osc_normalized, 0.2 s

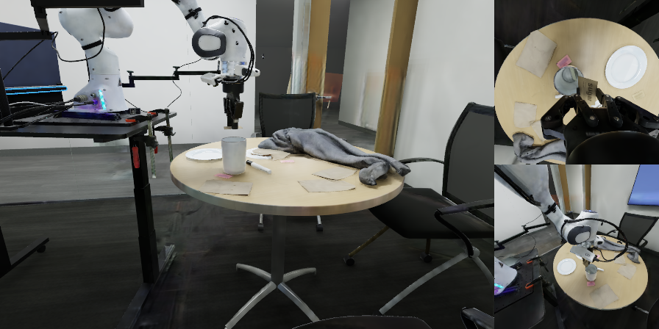R 520 -150 165, -4 4 -100, -44 90 5, 45. Camera 618 -1175 332, -4 95 -29, 100 4 0

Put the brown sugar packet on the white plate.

[-0.104, 0.099, 0.002, 0.004, 0.001, -0.025, 0.89]
